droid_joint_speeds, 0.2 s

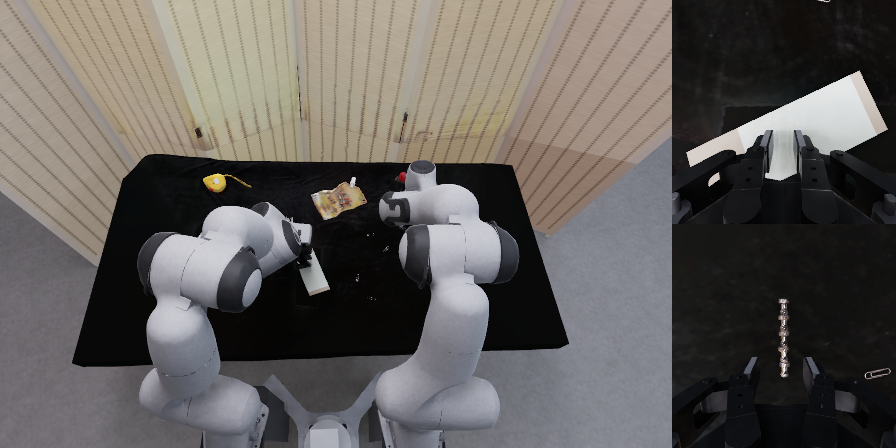R joints -5 31 1 -116 -8 141 101, 572 -307 40, -10 -7 -99, -58 81 0, 40. L joints -13 21 -7 -137 -47 157 73, 461 62 41, -2 -34 -94, -100 5 0, 20. Camera -89 -43 1268, 49 0 -87, 0 -100 -1

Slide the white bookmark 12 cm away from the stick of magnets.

[0.00, 0.00, 0.00, 0.00, 0.00, 0.00, 0.00, 0.53, 0.00, 0.00, 0.00, 0.00, 0.01, 0.00, -0.01, 0.77]
